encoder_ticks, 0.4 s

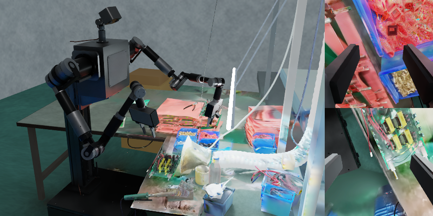R joints 127 -81 -103 -114 43 131 -30, 359 -190 220, 11 29 -95, 94 -33 1, 58. L joints -139 -84 140 -65 -45 106 -30, 581 274 123, -20 4 -98, -20 -98 0, 36. Camera 960 -1611 924, -33 88 -34, 94 35 0
3489,1125,876,753,2535,3536,1705,58,470,1091,3645,1312,1538,3257,1705,36

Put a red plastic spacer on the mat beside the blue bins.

3496,1122,871,756,2531,3538,1707,58,490,1083,3656,1319,1551,3235,1698,34
